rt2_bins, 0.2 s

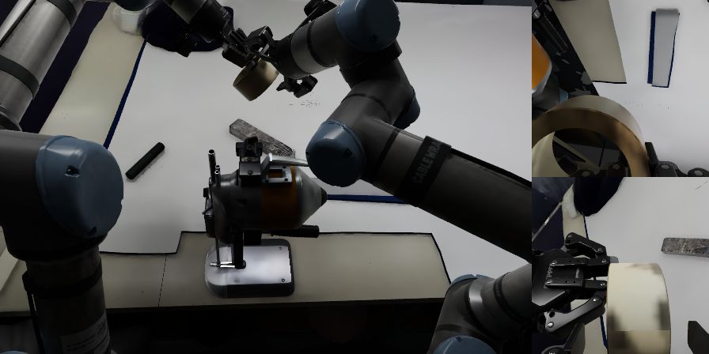R 512 -42 489, 63 40 -66, -23 -72 -65, 88. L 578 -33 456, -22 -73 -64, 97 -15 -17, 19. Camera -120 -1 896, 65 -6 -76, -4 -100 5

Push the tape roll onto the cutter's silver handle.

0 128 128 128 128 128 128 118 128 128 128 128 128 128 255
